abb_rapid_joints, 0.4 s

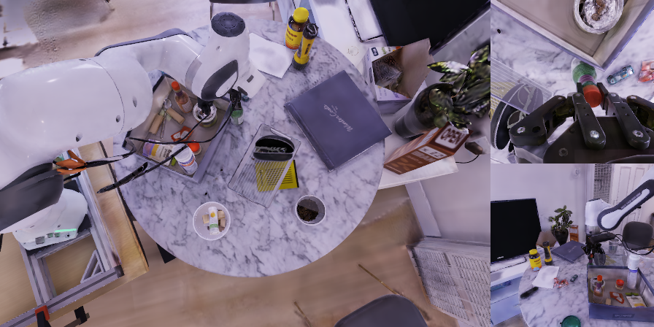R joints -27 37 37 -104 -30 133 44, 647 69 164, 1 0 -100, 35 94 0, 25. Camera 500 -288 942, 10 20 -98, 90 -44 0
MoveAbsJ [-27.2,36.9,37.1,-103.9,-30.1,133.0,44.4], vmax, fine, tool0;
g_MoveTo 24.8;

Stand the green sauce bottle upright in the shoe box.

MoveAbsJ [-29.2,33.8,39.4,-104.3,-28.0,130.1,43.0], vmax, fine, tool0;
g_MoveTo 0.3;
